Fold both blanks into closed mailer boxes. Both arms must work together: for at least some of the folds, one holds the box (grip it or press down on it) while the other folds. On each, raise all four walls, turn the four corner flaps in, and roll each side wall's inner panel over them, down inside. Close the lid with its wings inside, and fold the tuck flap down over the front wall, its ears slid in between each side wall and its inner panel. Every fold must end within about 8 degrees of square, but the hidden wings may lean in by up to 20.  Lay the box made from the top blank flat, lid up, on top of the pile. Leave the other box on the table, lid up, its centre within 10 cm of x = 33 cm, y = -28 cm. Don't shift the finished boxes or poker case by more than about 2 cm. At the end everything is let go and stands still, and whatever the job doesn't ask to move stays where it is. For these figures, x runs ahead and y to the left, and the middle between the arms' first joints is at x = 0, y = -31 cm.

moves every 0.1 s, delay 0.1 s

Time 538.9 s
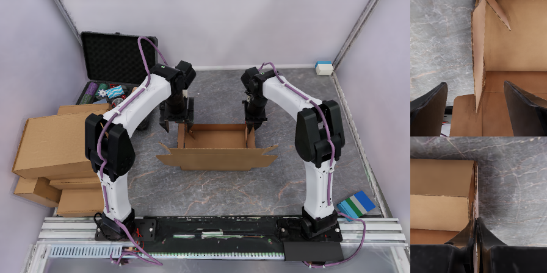C560 R536698366493600503600507497001 L469680360496599511600504499066

R501506498 L501492494499502497500
R501506498 L501492495500502498500
R501506498 L500492496
R501506498 L500493497
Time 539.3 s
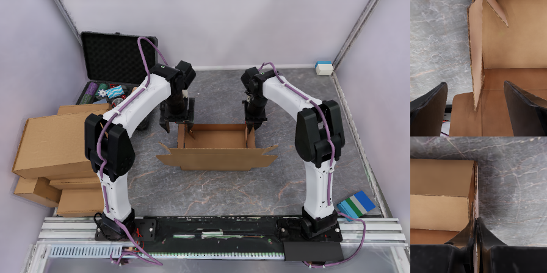C560 R536698366493600503600507497001 L469679359498600510600502498066

R501506498 L500495498
R501506498
R501506498
R501506498 L500503500
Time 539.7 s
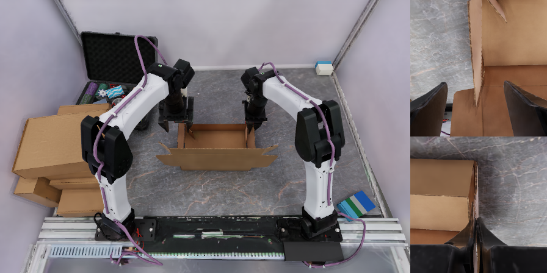C560 R536698366493600503600507497002 L469677358499599511600501497066

R501506498 L501502500
R501506498 L501502501
R501506498
R501506498
R501506498
R501506498
R501506498
R501506498
R501506498 L503502510499499501519
